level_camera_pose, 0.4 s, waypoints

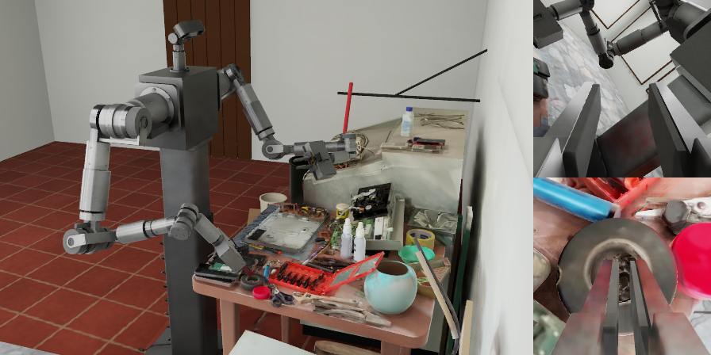R -58 863 1477, 58 79 19, 31 0 -95, 5. L 122 634 1893, -77 -9 -63, -35 -76 54, 23. Camera 917, 0 34 94, 100 0 0
R485716619558579519531500405005 L530658723423491437465424554023

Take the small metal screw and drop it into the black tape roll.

R486717620558579519531500405002 L530658723423491437465424554021
